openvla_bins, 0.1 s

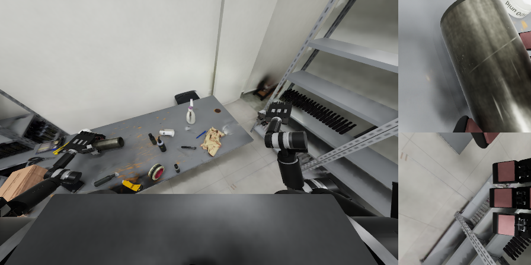R 477 -71 750, -16 -22 96, 98 -10 14, 40, tips -23 92 160, -33 131 159, -39 153 137, -35 171 109. L -833 122 920, 63 6 77, 68 44 -59, 69, tips -40 -90 161, 6 -181 187, -8 -198 157, -14 -210 125. Base. Camera 867, 1 -61 -79

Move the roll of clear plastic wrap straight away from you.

128 128 128 128 128 128 84 128 128 128 128 128 128 128 128 128 128 128 128 128 128 128 128 128 128 142 128 128 128 128 128 128 128 128 128 128 128 128 128 128 128
